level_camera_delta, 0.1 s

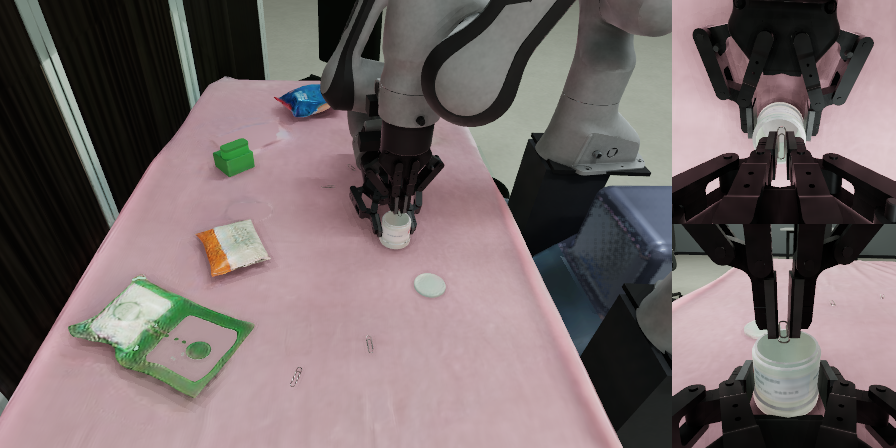R 103 482 579, 13 29 -95, -99 1 -13, 47. L 105 425 573, 0 100 0, 98 0 17, 7. Camera 507, 0 64 77, 100 0 0

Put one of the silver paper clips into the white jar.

R500500500500500500460 L500497497500500500493
